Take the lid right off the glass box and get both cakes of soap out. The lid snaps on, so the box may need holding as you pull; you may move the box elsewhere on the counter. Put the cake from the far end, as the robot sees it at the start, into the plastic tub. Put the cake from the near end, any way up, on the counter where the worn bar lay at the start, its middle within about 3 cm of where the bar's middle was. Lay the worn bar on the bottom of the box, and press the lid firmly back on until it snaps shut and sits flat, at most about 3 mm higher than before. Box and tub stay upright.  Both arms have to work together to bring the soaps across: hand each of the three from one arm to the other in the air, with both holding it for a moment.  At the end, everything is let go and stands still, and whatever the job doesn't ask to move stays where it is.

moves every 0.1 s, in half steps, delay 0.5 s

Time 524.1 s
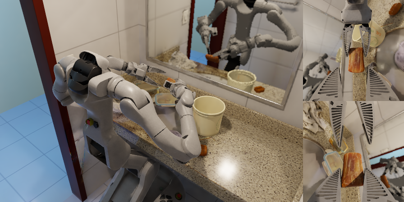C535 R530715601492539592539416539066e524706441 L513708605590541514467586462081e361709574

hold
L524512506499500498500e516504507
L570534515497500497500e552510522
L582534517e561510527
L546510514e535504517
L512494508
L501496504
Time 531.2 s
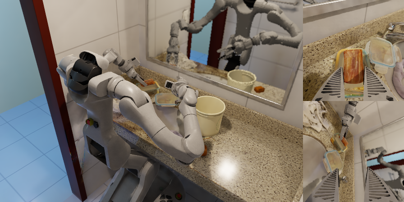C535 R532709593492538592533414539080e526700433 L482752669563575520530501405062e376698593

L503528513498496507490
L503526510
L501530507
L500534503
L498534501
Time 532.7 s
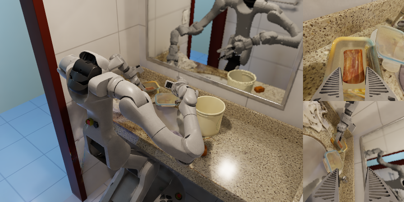C535 R532709593492538592533414539080e526700433 L484769671554582520534500406073e384699595

L497432500507494489500
L495446494507494486500
L495460491506494485500
L498484488502498490500
L501502489
L502502496
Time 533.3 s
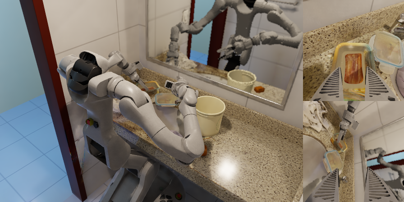C535 R532709593492538592533414539080e526700433 L484759671556580522536500407073e382698595

L504498499
L504498499
hold
hold
hold
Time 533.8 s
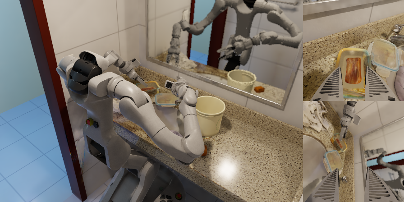C535 R532709593492538592533414539080e526700433 L483753670561575526539500408073e378702590

L506490492502502493500e493510488
L511464473503504479500e475532458
L503442456509504467500e456552425
L481428449513502463500e442558400
L457436455514498470500e441550398
L459460466509498482500e459530425
L481492480503500495500e482512466
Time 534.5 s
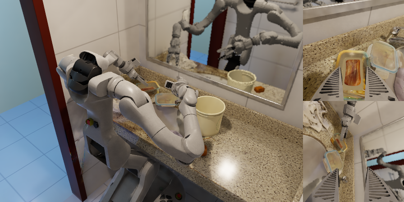C535 R532709593492538592533414539080e526700433 L484750669565571526538500407073e376704587

L497504490
L502504496
hold
hold
R505504503e501500502
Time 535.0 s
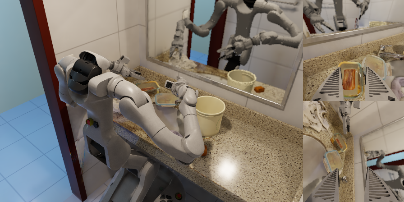C535 R532709593492538592533414539080e526700433 L478733662580550533538500408073e366714570

R515514511502504499500e498506504
R522528523504508499500e495512509
R534542532506512498500e493516514
R540556539507514496500e491520518
R539568543509514495500e489524522
R531574544511512491500e489524525
R519580541510510487500e491524526
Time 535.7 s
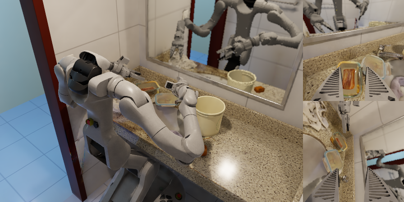C535 R533712595493538592534414538080e525701433 L478733661580550533538500407073e365714568

R502582537509508482500e490522529
R485578536510504481500e490520529
R467572530511498478500e493518529
R452564524509494477500e495514528
R437554518511490475500e496512527
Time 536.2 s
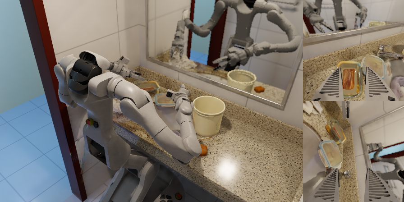C535 R540730604505531595534410528080e523706438 L478734661580550533538500407073e365714568

R432542512512486477500e496510524
R433534507512486480500e499508521
R434528503510486484500e500506518
R450516503507488486500e502504514
R471508503504492492500e501502510
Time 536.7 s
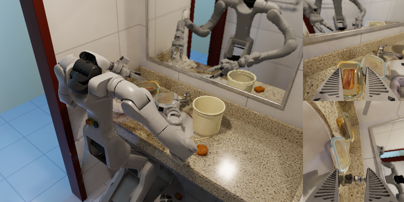C535 R530751610508523597517404521080e520710443 L478734661580550533538500407073e365714568

R488502502e501502504
R494500502
R491500502
R491500502
R493500501
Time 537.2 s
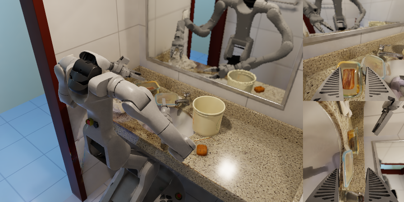C535 R515760610500515599502401515080e520712447 L478734661580550533538500407073e365714568

R493500501
R496500501
hold
hold
hold
R507508505500500500460
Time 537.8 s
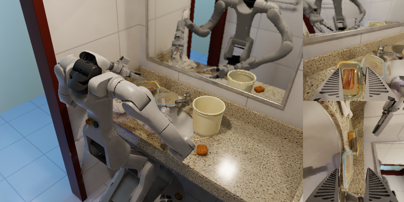C535 R514760610500514599501401514080e520712447 L478734661580550533538500407073e365714568

R515516508500500500460
R519520510500500500460
R516516510500502500482
R516516510500502500491
R519518510
R522520511
R520520512
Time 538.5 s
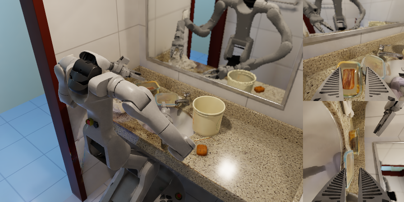C535 R515762611499514599500401514032e520713449 L478734661580550533538500407073e365714568

R516514510
R516514513
R516516516
R517518517
R513512515
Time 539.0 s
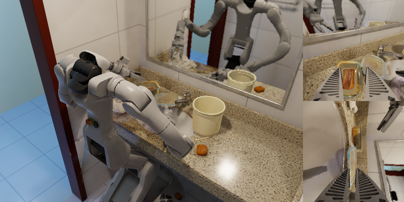C535 R520766614500514599499401514018e519714453 L478734661580550533538500407073e365714568

R509508521
R505504527
R503502529
R502502527
R502502524
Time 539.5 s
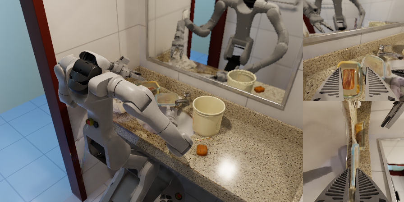C535 R523771617500514599499401514018e518715458 L478734661580550533538500407073e365714568

R501500523
R501500523
R500500516
R501498507
R503500503500500503492
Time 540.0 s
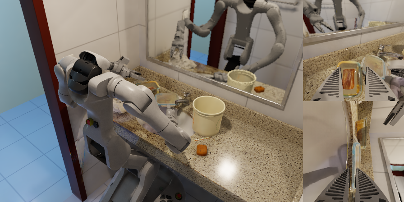C535 R524772623500514599499401514018e517716464 L478734661580550533538500407073e365714568

R503498503500500503492
R502490506
R502484506
R507490505498502501493
R513494503500504500493
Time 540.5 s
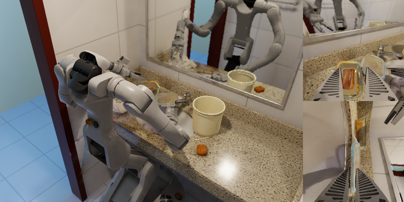C535 R524772626499514599499401514015e516717468 L478734661580550533538500407073e365714568

R511496501
R510496499
R506496501
R507486496
R506476492
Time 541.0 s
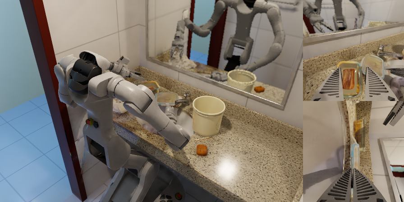C535 R523770627498514599499401514002e517716468 L478734661580550533538500407073e365714568

R505474491
R506482492
R506480495
R505476496
R505472496
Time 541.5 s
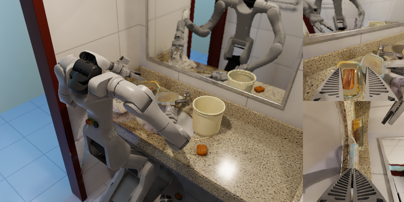C535 R523768627499514599499401514002e517716467 L478734661580550533538500407073e365714568

R505474496
R506474498
R506480498
R506480498
R506476498
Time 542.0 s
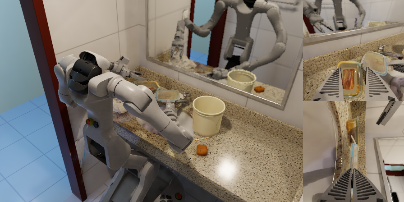C535 R523761626499514599499401514002e520715463 L478734661580550533538500407073e365714568

R504472499
R504472499
R504470499
R506470498
R507482499
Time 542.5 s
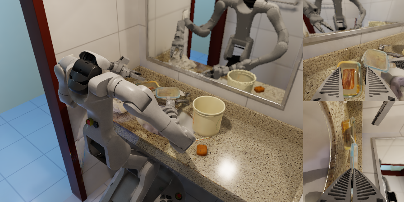C535 R523755626499514599499401514002e522713461 L478734661580550533538500407073e365714568

R506482501
R506474501
R506466501
R506476501
R506488501
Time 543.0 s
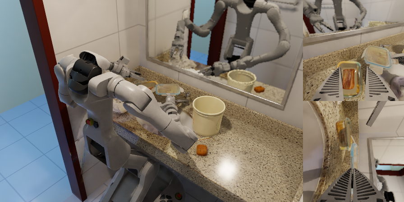C535 R523748626499514599500401514002e524711458 L478734661580550533538500407073e365714568

R506496501
R506498501
R506498501
R506498501
hold
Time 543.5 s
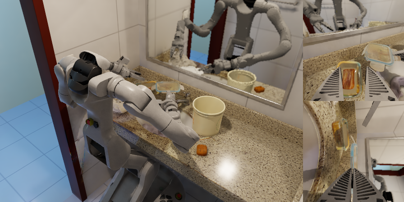C535 R523743626499514599500401514002e525710457 L478734661580550533538500407073e365714568

hold
hold
hold
R493502511500498500499e501502510
R475506536501492502499e495508538
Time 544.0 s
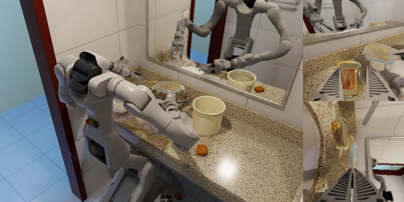C535 R524743626500514599500401514002e526710458 L478734661580550533538500407073e365714568

R443512569501482502499e488514570
R415506594503476503499e479514600
R392496605503472500499e475506617
R380490603502470499499e470496621
R381484591502470499499e470488614
R394484570500474497499e472484594
R428486542502482496499e482488559
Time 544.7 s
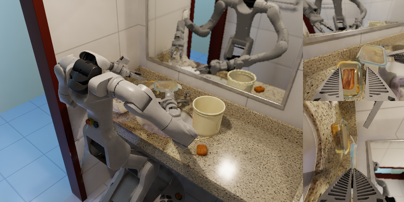C535 R519745635493514599500401514002e524711467 L478734661580550533538500407073e365714568

R463492518502492499499e491494526
R484500503
R492502499
R493502498
R493502498
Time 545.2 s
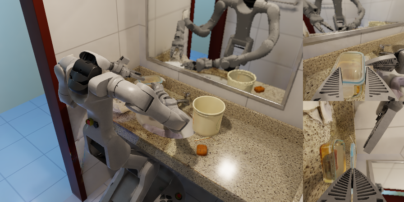C535 R495744656472514595497401514002e518710491 L478734661580550533538500407073e365714568

R493504498
R494502499
hold
hold
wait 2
R500518500e494500505
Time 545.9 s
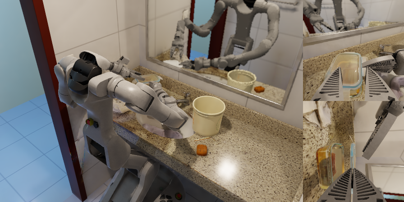C535 R492743657470514594496401513002e517709494 L478734661580550533538500407073e365714568

R500552497e482504515
R501576492e470506523
R498562491e473504520
R496532495e485502513
R496510498
R499504498
R499504498
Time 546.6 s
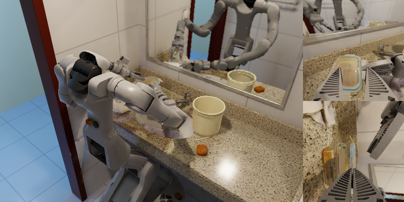C535 R492750656470514594496401513002e515710495 L478734661580550533538500407073e365714568

R499504498
R499504498
hold
hold
hold
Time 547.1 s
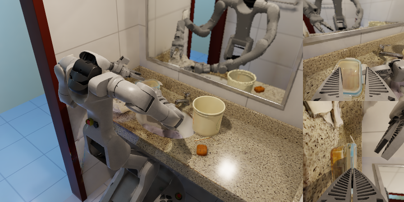C535 R492755656470514594496401513001e512710497 L478734661580550533538500407073e365714568

hold
L508508506e505498509
L530532524495500507500e521488537
L549556543490498513500e539472569
L544562562491494520500e546460584
L527558566494494521500e541458575
L509532552499494514500e527468551
L500508528499496506500e511484522
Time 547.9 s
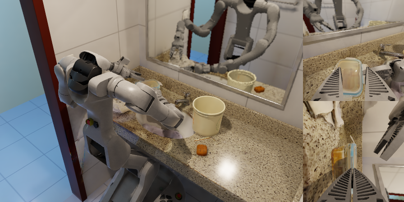C535 R492756656470514594496401513001e512711497 L479736661580551532538500407073e366713570

L499498508
hold
hold
hold
hold
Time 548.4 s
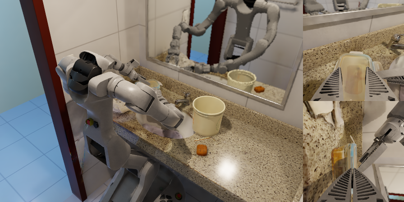C535 R492756656470514594496401513001e512711497 L487750673570564532541500409073e374706584

hold
L500506500
L500514500
R500504500 L502520499
R500508500 L502522499
R500510500 L500522500
R499512498 L500524500
R497512497 L499520498
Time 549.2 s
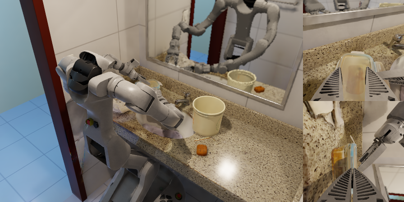C535 R492756656470514594496401513001e512711497 L487751673570564531541500409073e375706585

R497504500 L497512500
L496510498
R497502500 L496510498
L495500497
L496492495
